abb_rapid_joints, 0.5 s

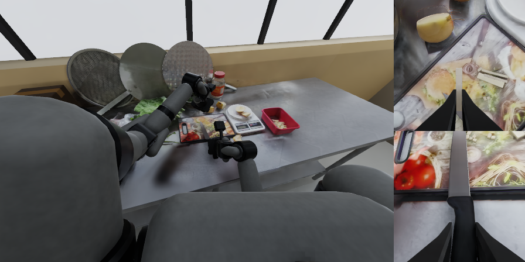R joints 28 1 -27 -145 4 77 13, 446 -16 28, 65 28 -70, 21 -96 -19, 25. L joints -38 8 -28 -87 32 75 -2, 630 6 103, 43 -30 -85, -58 -82 0, 6. Torso joints 635. Base. Camera 64 60 523, 69 0 -72, -1 -100 0
T_ROB_R: MoveAbsJ [28.0,1.4,-26.7,-145.0,3.5,76.6,12.8], vmax, fine, tool0;
T_ROB_R: g_MoveTo 25.0;
T_ROB_L: MoveAbsJ [-37.5,7.9,-27.7,-87.1,31.6,75.1,-1.6], vmax, fine, tool0;
T_ROB_L: g_MoveTo 5.9;
Set_torso [635.2];
Set_base [0.0,0.0,0.0];

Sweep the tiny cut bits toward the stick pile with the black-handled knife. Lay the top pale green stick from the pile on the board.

T_ROB_R: g_MoveTo 0.0;
T_ROB_L: g_MoveTo 4.4;
Set_base [3.8,-24.4,0.0];
